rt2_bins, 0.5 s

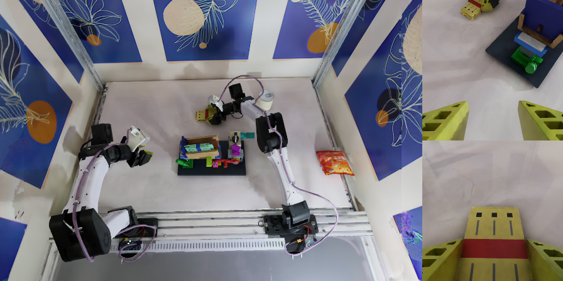R 529 8 13, 3 91 -42, 100 -3 0, 56. L 265 243 154, 46 -56 -69, -79 -62 -2, 47. Camera -169 -15 949, 51 1 -86, -2 -100 -2

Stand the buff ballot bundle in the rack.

0 104 127 167 124 169 111 211 137 94 175 131 104 66 127
